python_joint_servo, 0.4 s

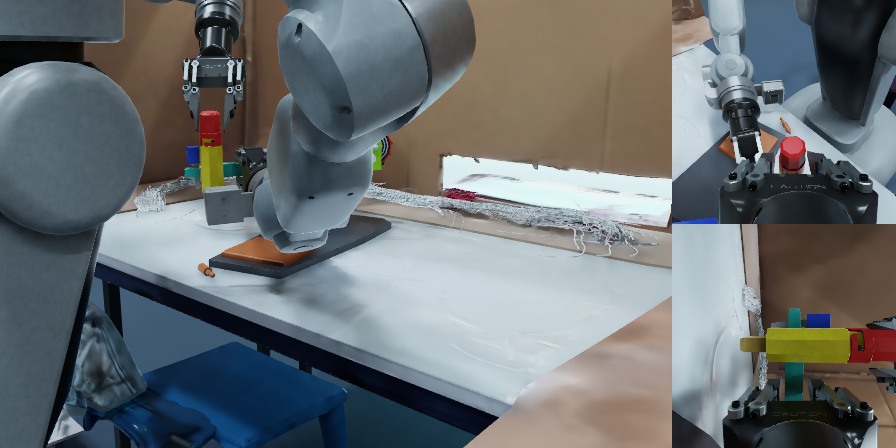R joints -42 62 -39 79 -68 7 29, 398 148 102, 45 89 2, -3 0 100, 31. L joints -1 -39 46 -87 -24 -14 87, 336 132 172, -48 -50 -73, -72 70 0, 38. Camera -270 -672 272, 71 66 -24, 68 -73 1
right.servo_j([-0.732, 1.089, -0.674, 1.379, -1.178, 0.115, 0.507])
right.gripper.move(0.031)
left.servo_j([-0.021, -0.680, 0.799, -1.519, -0.414, -0.239, 1.517])
left.gripper.move(0.038)

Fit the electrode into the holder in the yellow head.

right.servo_j([-0.745, 1.040, -0.676, 1.408, -1.185, 0.116, 0.526])
right.gripper.move(0.032)
left.servo_j([-0.093, -0.671, 0.859, -1.495, -0.465, -0.262, 1.527])
left.gripper.move(0.039)
